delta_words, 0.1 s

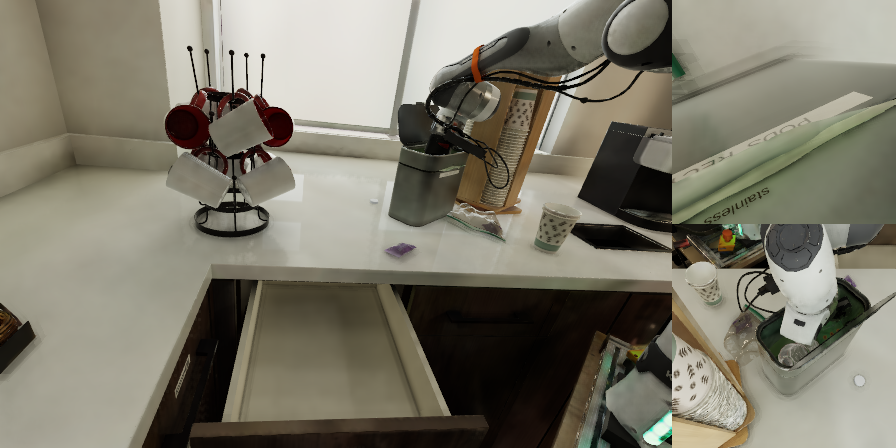R 288 301 923, -25 94 -22, -87 -32 -37, 65. Camera 394, 5 43 90, 99 -11 0

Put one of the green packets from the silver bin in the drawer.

R right 1 up 3 away 2 tipaway 0 close 41
